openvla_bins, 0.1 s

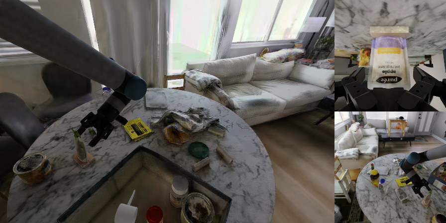R -311 104 552, -53 76 -37, 81 34 -47, 85. Camera 494, 2 -83 -56

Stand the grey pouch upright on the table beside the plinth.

131 122 130 128 128 128 255
